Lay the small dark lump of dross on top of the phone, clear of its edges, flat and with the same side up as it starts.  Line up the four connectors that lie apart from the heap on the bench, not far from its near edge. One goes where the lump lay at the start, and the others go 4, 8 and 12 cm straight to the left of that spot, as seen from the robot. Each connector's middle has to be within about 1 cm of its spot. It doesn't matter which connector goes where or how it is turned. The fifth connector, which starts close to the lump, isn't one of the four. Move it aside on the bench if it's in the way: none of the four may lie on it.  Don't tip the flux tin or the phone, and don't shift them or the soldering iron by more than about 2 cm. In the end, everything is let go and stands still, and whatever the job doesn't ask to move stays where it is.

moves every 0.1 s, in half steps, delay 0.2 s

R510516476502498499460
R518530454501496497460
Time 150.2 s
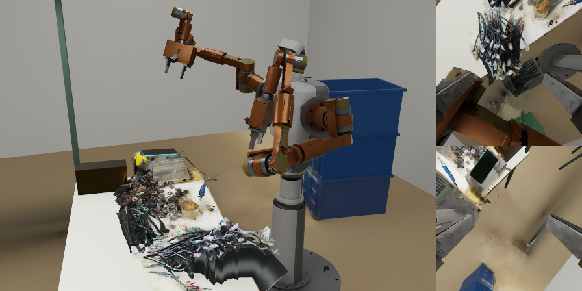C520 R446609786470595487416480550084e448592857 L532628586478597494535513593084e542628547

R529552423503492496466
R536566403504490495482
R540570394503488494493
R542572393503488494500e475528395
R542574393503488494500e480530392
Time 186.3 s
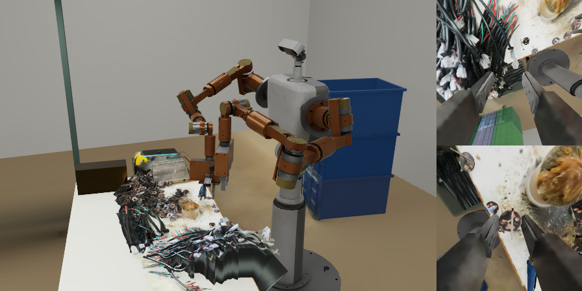C520 R496712648497598482401500515024e475645745 L507675606499600500516500599032e555615538

R530552468
R515546485
R504534495
R502516499e504496495
R500504500e501492497
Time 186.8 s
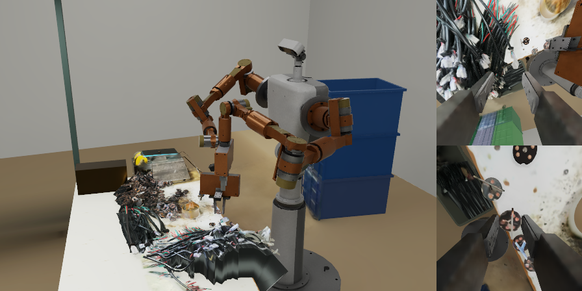C520 R503722640497598480402501517024e485647737 L507675606499600500516500599032e555615538

hold
hold
hold
R500500500501500502514
R500500500501500502508
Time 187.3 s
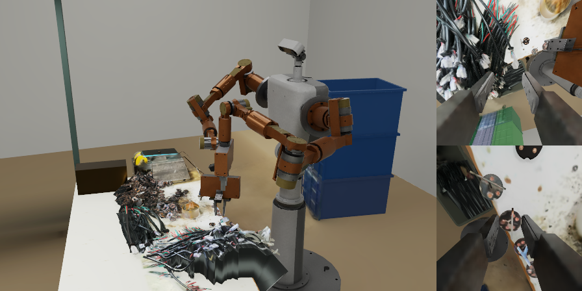C520 R503723640497598480401501517024e486647737 L507675606499600500516500599032e555615538

hold
hold
hold
hold
hold
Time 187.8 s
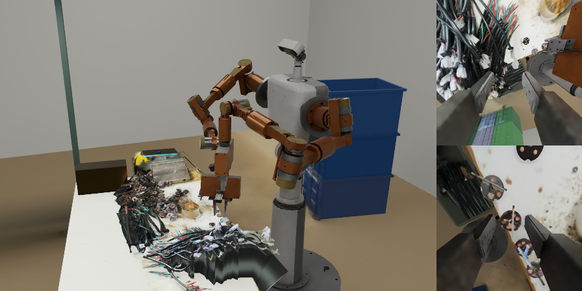C520 R503723640497598480401500517032e486645736 L507675606499600500516500599032e555615538

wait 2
R500476500503486501500
R501452502507472501500
R499428503508460502500
R498412505508454502500
R497406511511452503500
R497408515511452503500
R498410522511452503500
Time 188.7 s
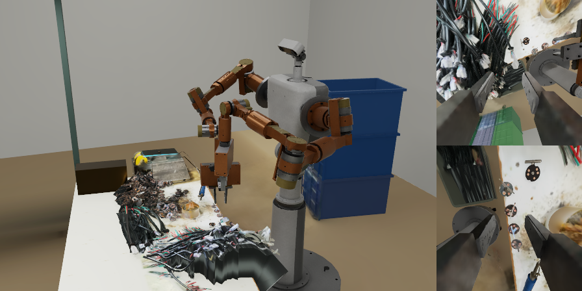C520 R504704642500599488402498479032e485635734 L507675606499600500516500599032e555615538

R496412527511452503500
R496416530509452504500
R497418531509452504500
R496434525508464502500e496444502
R496448518505474502500e498454501
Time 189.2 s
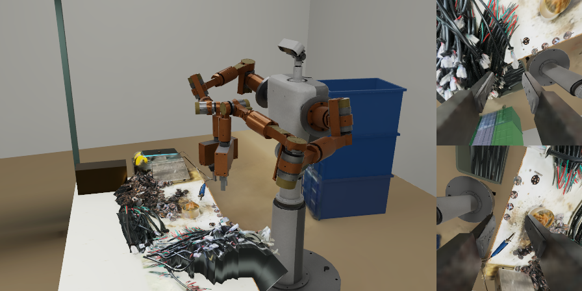C520 R503682649501600498422499437032e484621732 L507675606499600500516500599032e555615538

R498472508504486503500
R499492503
hold
hold
hold
